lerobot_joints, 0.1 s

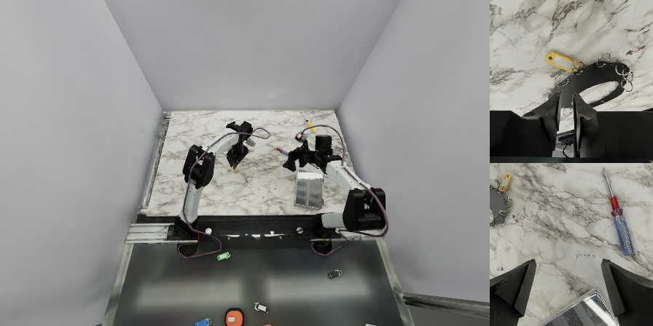R joints 4 77 46 -15 -38 -19, 322 -187 120, 51 64 -57, 67 -71 -20, 84. L joints -33 125 105 -70 2 5, 327 98 62, -1 -1 -100, -61 -79 1, 13. Camera -169 50 952, 50 -1 -87, -1 -100 0
{"right_j1.pos": 3.5, "right_j2.pos": 77.1, "right_j3.pos": 46.2, "right_j4.pos": -15.0, "right_j5.pos": -37.7, "right_j6.pos": -18.7, "right_grip.pos": 100, "left_j1.pos": -33.3, "left_j2.pos": 124.7, "left_j3.pos": 105.4, "left_j4.pos": -70.2, "left_j5.pos": 1.6, "left_j6.pos": 5.0, "left_grip.pos": 16}

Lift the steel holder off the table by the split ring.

{"right_j1.pos": 3.5, "right_j2.pos": 77.1, "right_j3.pos": 46.2, "right_j4.pos": -15.0, "right_j5.pos": -37.7, "right_j6.pos": -18.7, "right_grip.pos": 100, "left_j1.pos": -33.8, "left_j2.pos": 125.1, "left_j3.pos": 105.4, "left_j4.pos": -70.3, "left_j5.pos": 1.1, "left_j6.pos": 4.9, "left_grip.pos": 15}
